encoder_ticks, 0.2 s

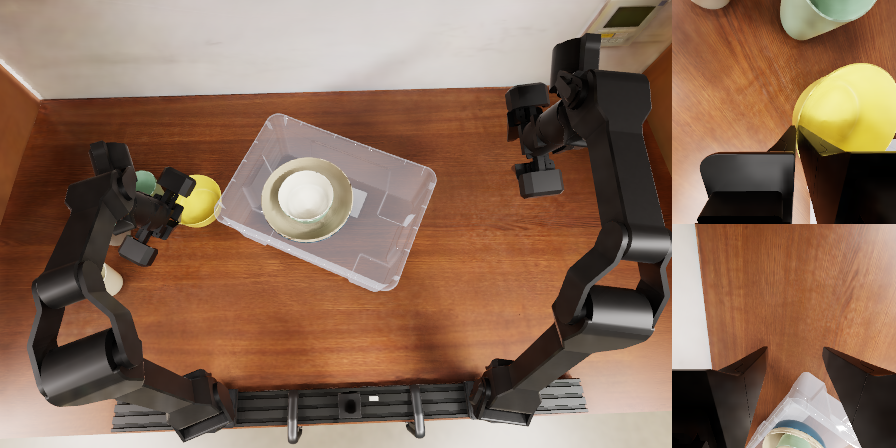R joints -9 111 109 -72 0 77, 424 -313 215, 29 -5 -96, -96 -8 -28, 50. L joints 20 103 72 -47 7 -43, 356 352 91, 24 -4 -97, 85 -47 22, 0. Camera 66 28 794, 36 -1 -93, -3 -100 0
1949,3311,3294,1231,2052,2924,50,2271,3221,2865,1519,2123,1561,0

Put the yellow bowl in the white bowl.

1949,3311,3294,1231,2052,2924,49,2244,3202,2925,1467,2112,1501,0
